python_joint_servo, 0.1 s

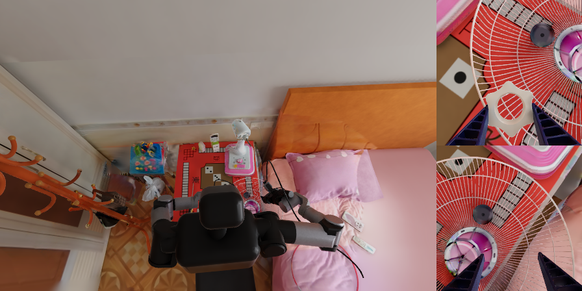R joints 16 -81 21 -116 -63 21 -96, 279 -345 166, 48 31 -82, 53 -85 0, 64. L joints -49 24 -79 -94 21 50 52, 304 -97 106, 32 -48 -82, -84 -55 0, 50. Camera -95 -12 1511, 51 -3 -86, -9 -100 -2
right.servo_j([0.284, -1.419, 0.367, -2.022, -1.099, 0.366, -1.675])
right.gripper.move(0.064)
left.servo_j([-0.853, 0.423, -1.381, -1.644, 0.365, 0.868, 0.902])
left.gripper.move(0.050)

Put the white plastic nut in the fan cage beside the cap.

left.servo_j([-0.829, 0.298, -1.412, -1.483, 0.339, 0.798, 0.951])
left.gripper.move(0.008)
